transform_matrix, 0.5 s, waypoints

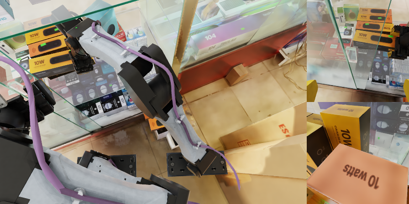R 394 267 583, 27 47 -84, -86 -28 -43, 72. L 146 290 797, 73 41 -54, 48 -88 -2, 93. Camera -1 -1 1137, 35 -2 -94, -4 -100 1
right matrix: 0.444 -0.856 0.266 0.394 -0.833 -0.284 0.475 0.267 -0.330 -0.432 -0.839 0.583; gripper: 0.072
left matrix: 0.482 0.479 0.734 0.146 0.241 -0.878 0.414 0.290 0.842 -0.023 -0.539 0.797; gripper: 0.093

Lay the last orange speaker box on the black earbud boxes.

right matrix: 0.470 -0.851 0.236 0.355 -0.809 -0.309 0.499 0.185 -0.352 -0.426 -0.834 0.581; gripper: 0.032
left matrix: 0.482 0.479 0.733 0.146 0.240 -0.877 0.416 0.290 0.843 -0.024 -0.538 0.797
